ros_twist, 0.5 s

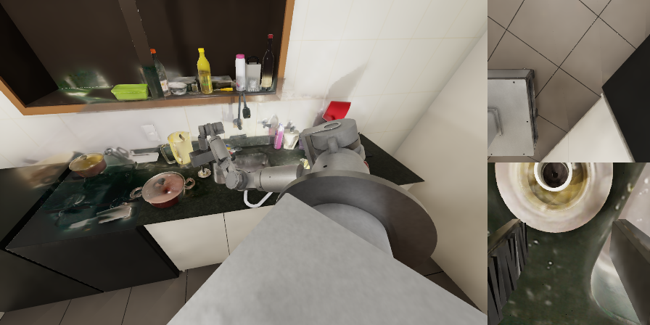R 726 -451 73, 12 -3 -99, -24 -97 0, 43. L 479 534 231, 0 2 -100, 100 -2 0, 96. Base. Head -48 41. Camera 40 -45 799, 51 -56 -66, -74 -67 0

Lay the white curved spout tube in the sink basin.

right_twist: {linear: {x: -0.244, y: -0.012, z: 0.002}, angular: {x: 0.01, y: 0.04, z: -0.02}}
right_gripper: {position: 0.043}
left_twist: {linear: {x: 0.000, y: 0.000, z: 0.000}, angular: {x: 0.00, y: 0.00, z: 0.00}}
left_gripper: {position: 0.096}
cmd_vel: {linear: {x: 0.000, y: 0.000}, angular: {z: 0.002}}
head: {pan: 0.00, tilt: 0.00}
